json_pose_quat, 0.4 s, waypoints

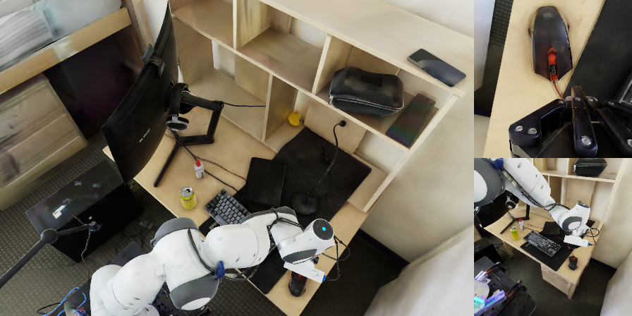R 572 -288 84, -3 6 -100, -32 94 7, 0. Camera 137 -360 1368, 41 38 -83, 68 -73 0
{"arm": {"position": [0.572, -0.288, 0.084], "rotation": [0.010, 0.163, -0.986, -0.032], "gripper": 0.000}}

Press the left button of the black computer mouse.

{"arm": {"position": [0.562, -0.299, 0.069], "rotation": [0.002, 0.208, -0.978, -0.011]}}
